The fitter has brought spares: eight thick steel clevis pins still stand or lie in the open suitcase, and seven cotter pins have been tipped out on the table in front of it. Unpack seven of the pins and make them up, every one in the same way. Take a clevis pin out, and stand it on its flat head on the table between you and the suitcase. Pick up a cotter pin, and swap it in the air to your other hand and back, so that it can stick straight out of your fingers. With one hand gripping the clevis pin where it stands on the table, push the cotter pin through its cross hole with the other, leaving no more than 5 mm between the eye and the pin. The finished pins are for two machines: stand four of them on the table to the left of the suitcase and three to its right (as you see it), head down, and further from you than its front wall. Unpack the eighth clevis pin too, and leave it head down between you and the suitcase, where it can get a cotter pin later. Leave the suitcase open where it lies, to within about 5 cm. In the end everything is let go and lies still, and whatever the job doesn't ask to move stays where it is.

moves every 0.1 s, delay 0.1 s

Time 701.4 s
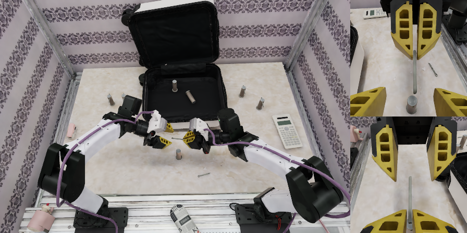C557 R497702355407534513514500599003 L488702357590542487487498401044

L501497499
L501497500
L500498500
hold
hold
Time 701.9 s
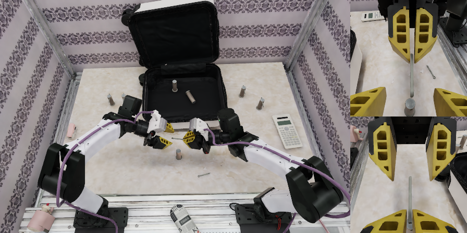C557 R497702355407534513514500599003 L488701356590540486486497401044

L500499501500500500460
L500499501500500500460
L500499501500500500478
hold
hold
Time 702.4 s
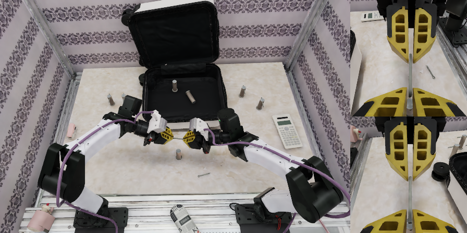C557 R497702355407534513514500599003 L488701356590540486486497401003

hold
R500500499500499500528
R500500499500499500528
R500500499500500500519
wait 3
R506502500501499499500
R512506500500497498500
R515514499500495496521 L493503499500498499498
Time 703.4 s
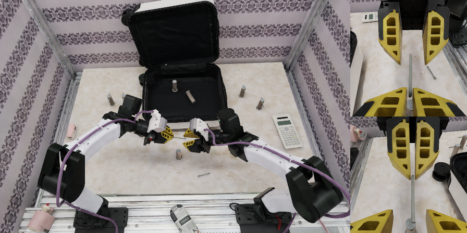C557 R498703355407534513513500599029 L488701356591540486486498401003

R517522498499493495521 L487505499500496498498
R510528496499492495511 L480511498500493496498
R505531495499491495500 L475515498501490495498
R501527494499492496500 L477516498503488492498
R501524495500493496500 L481514500506488491498
